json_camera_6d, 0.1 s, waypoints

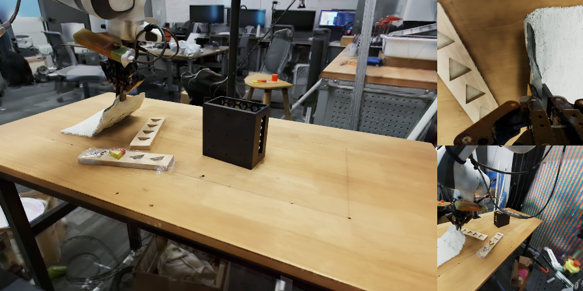R -275 -140 777, -25 79 57, -88 -43 21, 9. Camera 323, 2 -90 -43
{"arm": {"position": [-0.275, -0.140, 0.777], "rotation": [-0.404, 0.447, -0.798, -0.880, -0.427, 0.206], "gripper": 0.009}}

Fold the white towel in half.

{"arm": {"position": [-0.299, -0.177, 0.758], "rotation": [-0.381, 0.470, -0.796, -0.884, -0.437, 0.165], "gripper": 0.000}}
